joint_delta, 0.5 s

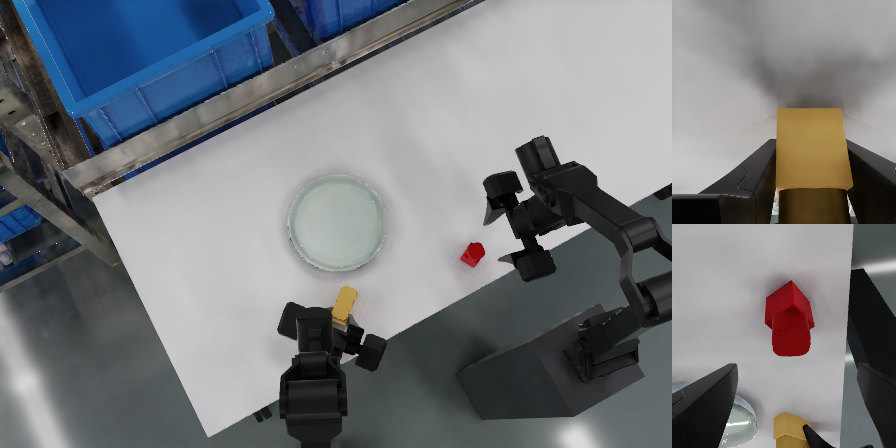R joints -9 96 43 -38 -23 90, 248 -221 110, 5 40 -92, -99 16 1, 63. L joints -26 121 21 48 15 -161, 269 73 20, 42 -49 -76, 76 64 1, 26. Camera 105 174 1475, 21 -12 -97, -47 -88 0

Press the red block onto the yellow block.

R561607471657500548488 L511378610264507509474
